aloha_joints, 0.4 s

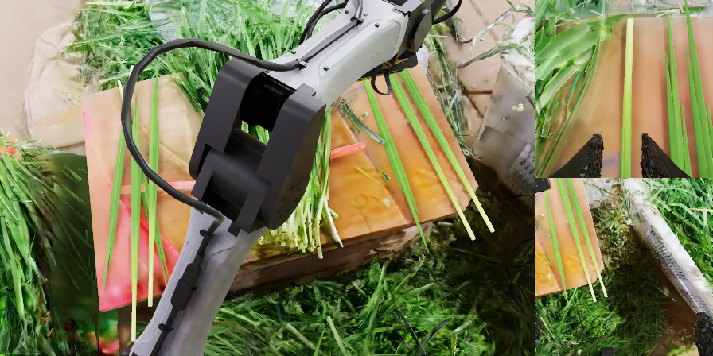R joints -12 76 99 -85 -6 -13, 270 -248 309, 46 2 -89, 3 -100 0, 94. L joints -34 142 124 -50 -24 -44, 509 -43 46, 50 15 -85, 26 -97 -2, 26. Camera -7 16 688, 43 12 -89, 5 -99 -10
[-0.585, 2.484, 2.160, -0.870, -0.412, -0.765, 0.27, -0.218, 1.333, 1.720, -1.489, -0.106, -0.221, 1.00]

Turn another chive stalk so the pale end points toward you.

[-0.588, 2.490, 2.143, -0.850, -0.408, -0.761, 0.28, -0.218, 1.333, 1.720, -1.489, -0.106, -0.221, 1.00]
